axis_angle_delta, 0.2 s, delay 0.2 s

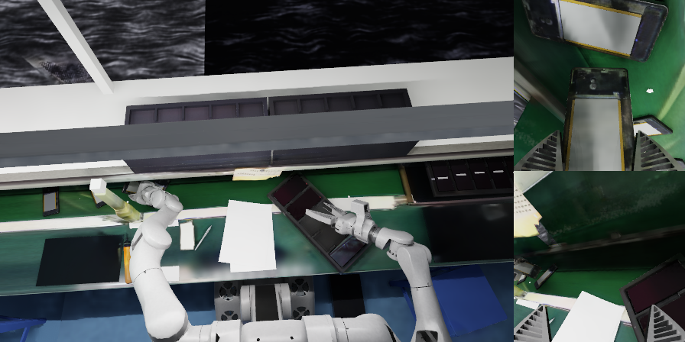R 433 -218 283, 56 66 -50, 38 -74 -55, 99. L 631 580 109, 45 63 -63, -89 37 -26, 73. Camera 52 24 1540, 40 -1 -91, -5 -100 -1

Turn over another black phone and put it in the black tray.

right position: 0.0 0.0 0.0; rotation: 0.40 -0.49 -0.78 0.1; gripper: 10.0
left position: -0.2 -0.4 -1.0; rotation: -0.92 0.29 -0.27 0.2; gripper: 6.0
